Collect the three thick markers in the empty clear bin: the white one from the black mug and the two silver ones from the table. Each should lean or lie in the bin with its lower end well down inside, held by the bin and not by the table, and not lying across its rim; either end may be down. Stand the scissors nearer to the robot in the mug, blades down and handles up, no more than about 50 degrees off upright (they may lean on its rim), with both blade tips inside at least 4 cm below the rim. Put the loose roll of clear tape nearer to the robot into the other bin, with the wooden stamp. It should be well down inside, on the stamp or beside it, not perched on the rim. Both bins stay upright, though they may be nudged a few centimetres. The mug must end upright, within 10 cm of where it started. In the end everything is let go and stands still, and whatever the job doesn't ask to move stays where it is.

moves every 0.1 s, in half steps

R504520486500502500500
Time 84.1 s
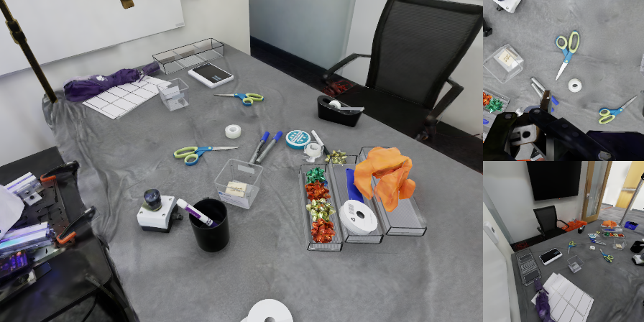C542 R438542420508599510451496587089e330475350

R511542472500506500500
R523574441498512502483
R538600413498518502483
R546616391496524502470
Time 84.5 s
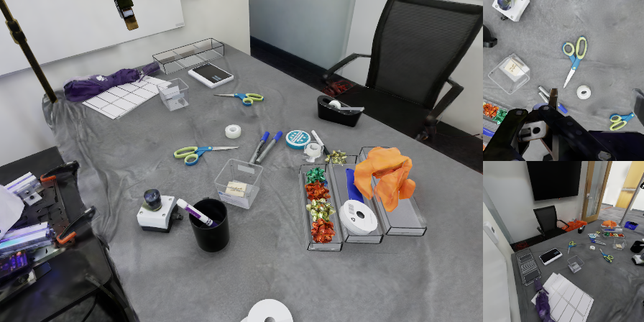C542 R441552412506599509457495590073e331475350

R551622381496528500480
R549624379494532500475
R547622379494534502485
R547620381494536502484
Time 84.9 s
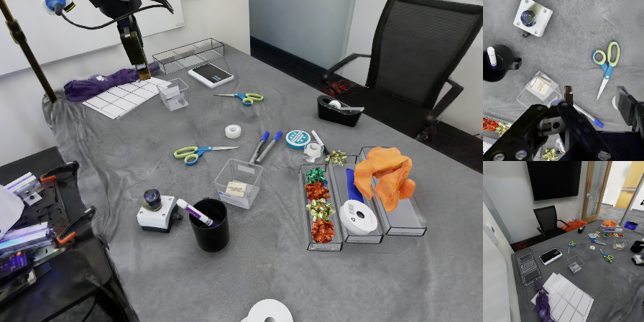C542 R448570394505600506472496596046e335474352

R549620381494538502491
R551620381494540504500
R551622381494540504500
R553622381494538504500
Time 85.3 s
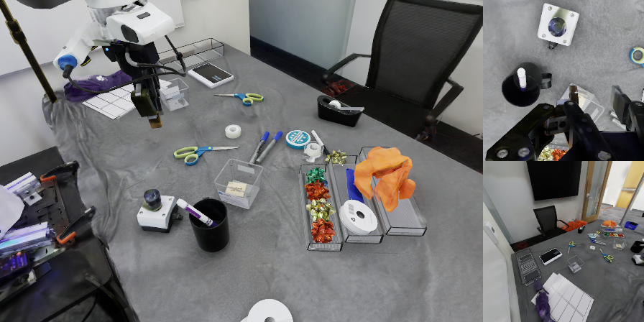C542 R454588376502600503492497600040e345474355

R553622381494536504500
R553620385496532504500
R552618389496528504500
R548596409498522502500
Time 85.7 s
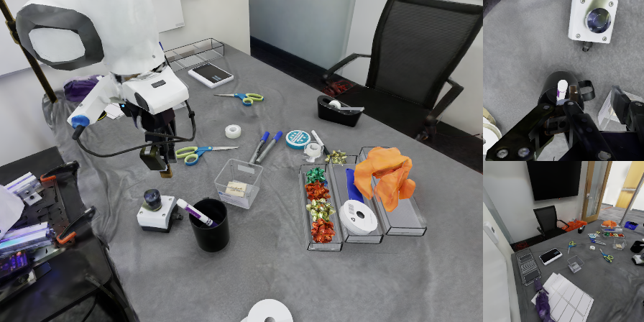C542 R459606359500600501508499600040e359475358

R546576427498514502500
R537546457500508500500
R528522479
R522504492
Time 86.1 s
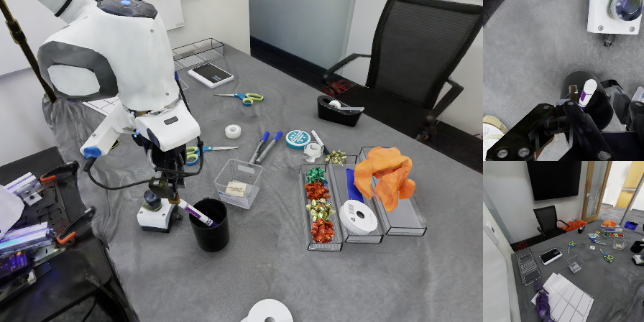C542 R463614352498600500514500599040e368478360

R518496496
R514494498
R510496496
R506500496
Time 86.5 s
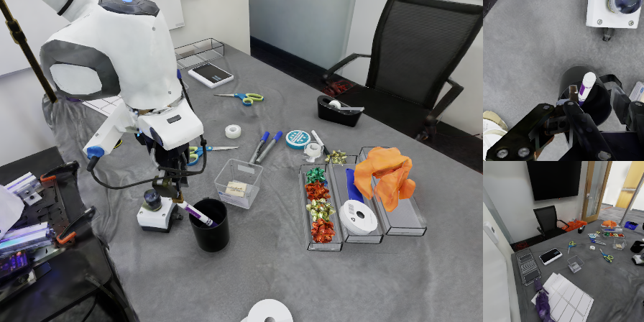C542 R465613352500600501513499599040e369478360

R502502496
hold
hold
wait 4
R500520502
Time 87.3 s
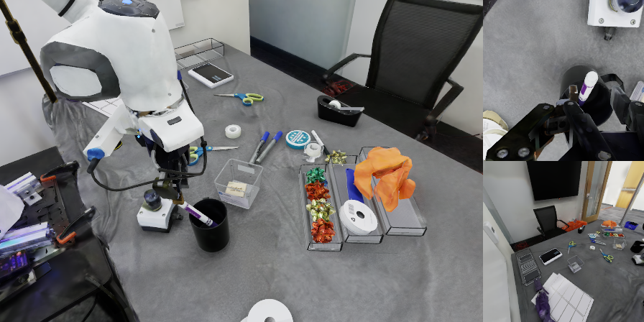C542 R465613351500600501513499599040e370478360

R498542504
R498560506
R496572506
R494564508
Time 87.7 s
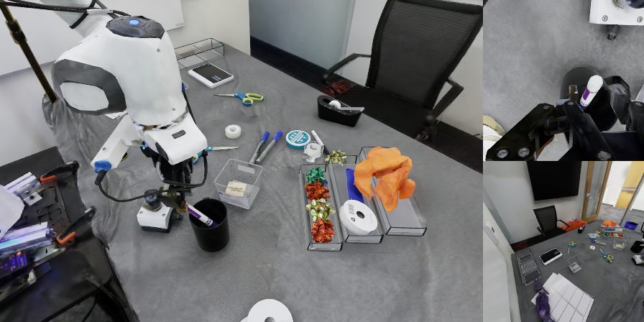C542 R465621351500600501514499599040e375480361

R492554508
R492532508
R494514506
R494502506
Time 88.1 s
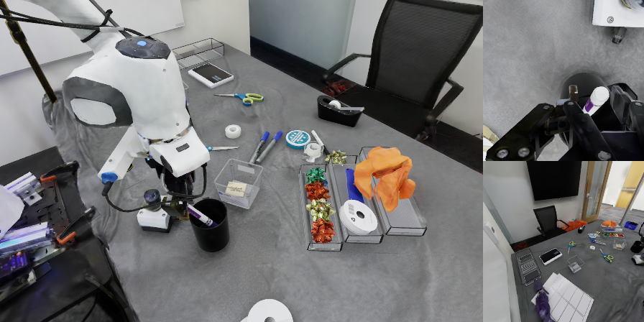C542 R465626351499600500513500599040e379482363

R494498506
R494498506
R494498506
R494498506
R494498506
R494498504
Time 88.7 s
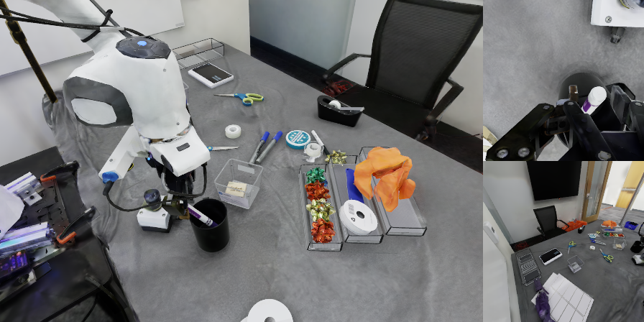C542 R465626352500600500513500599040e379482363

R494496502
R494496500
R496496500
R496496500
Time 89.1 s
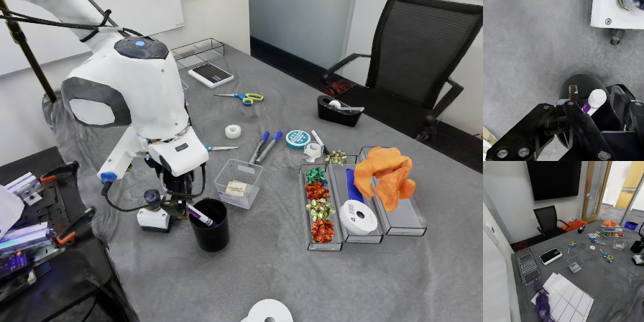C542 R465626352500600501513499599040e379482362

R498496502
hold
hold
hold
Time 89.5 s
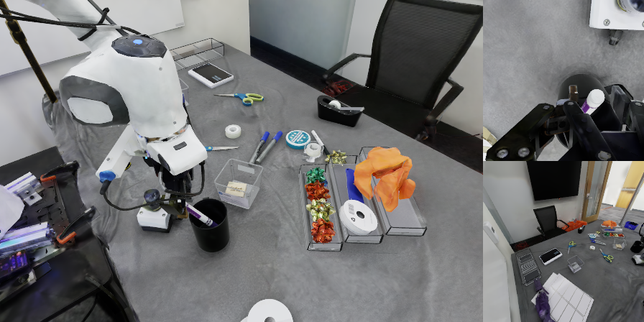C542 R464626352500600501513499599040e378482362

hold
hold
R500502498498500500461
R500502498498500500461
R500502498498500500463
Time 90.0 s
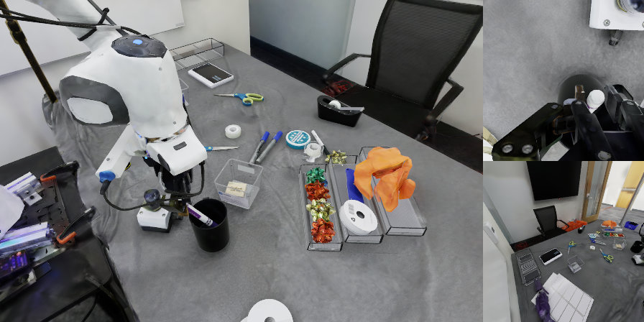C542 R464626352500600501513499599023e378482362

R502502498498500500473
R502502498498500500483
R502502498498500500486
R502502498498500500486
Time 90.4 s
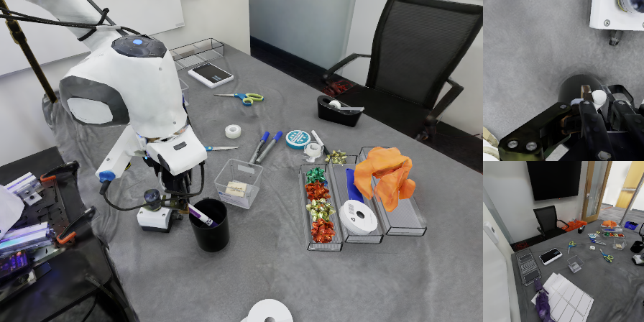C542 R464626352500600501513499599015e378482362

R502502500498502500486
hold
hold
hold
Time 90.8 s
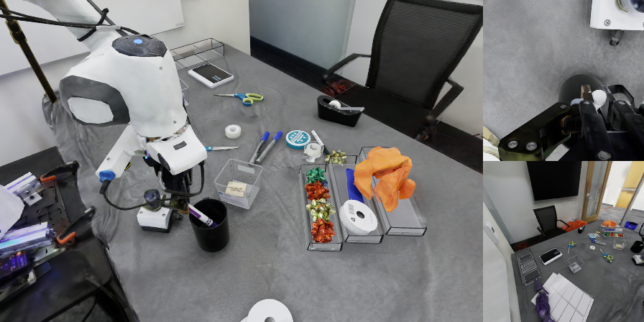C542 R464626352500600500514500599015e378482362

hold
R496480500
R490460500
R480422502
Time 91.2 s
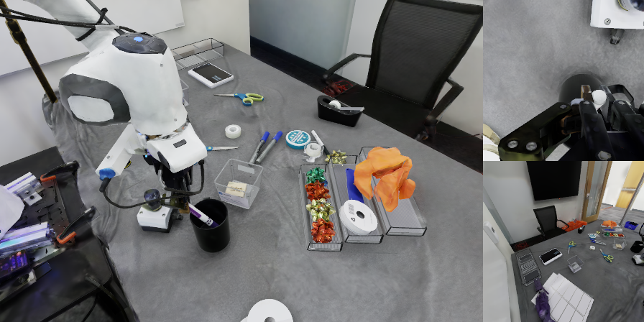C542 R465625352500600499514501599015e376481362

R468388505
R447376543504498502490
R430378578506494502490
R417410626506490504490
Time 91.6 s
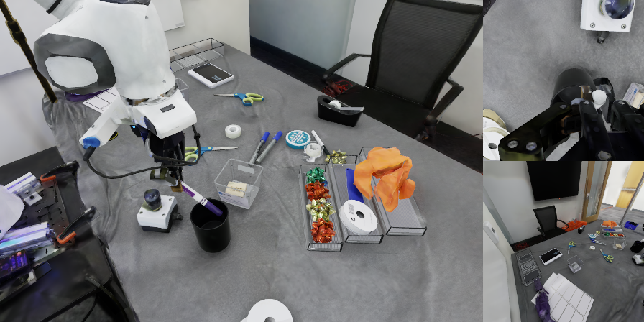C542 R462610357502600499512501599015e364477359

R410442656504484504490
R410470670502480504490
R414484670500478504490
R418490666500478504490
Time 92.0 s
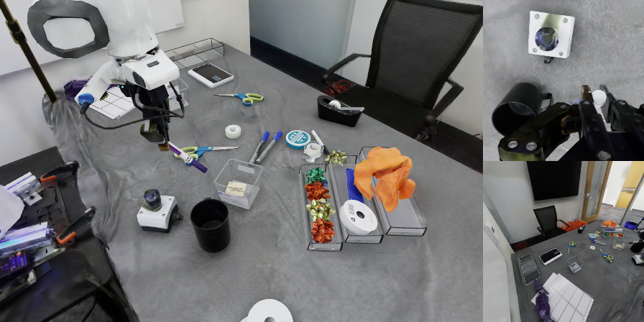C542 R451606384502600500502500600015e354474360

R424490660500476502490
R430488660500474502490
R432488661500472500490
R436490663502472500490
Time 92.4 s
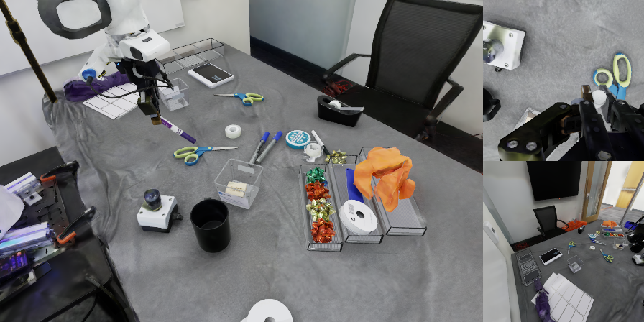C542 R441605410503600500488501599015e352474363

R440490667502472500490
R446492671502472502490
R450498675502472502490
R452504679502472504490
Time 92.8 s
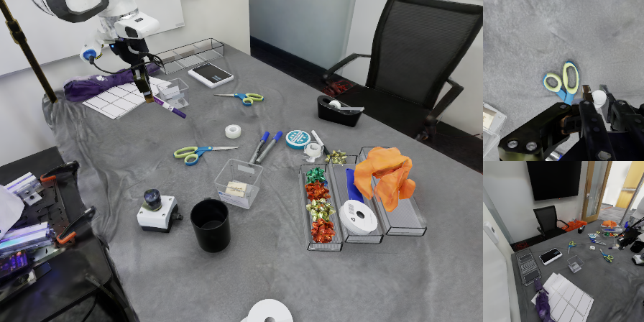C542 R431604434506600501472501596015e352475368

R454510681502474504490
R456514683502474504490
R456518683500474504490
R458522683500476504490
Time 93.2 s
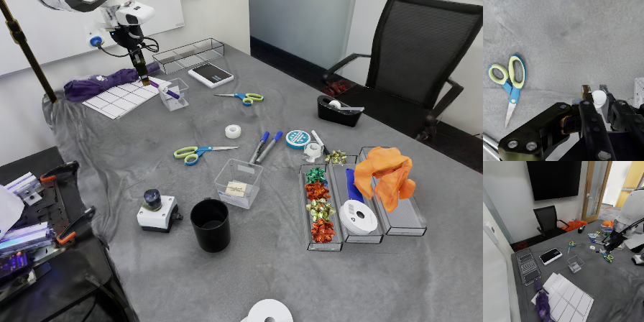C542 R422605460506600503459500591015e357477377

R460526683498478504490
R460532681498480504490
R462538677496482504490
R469538647496486504490
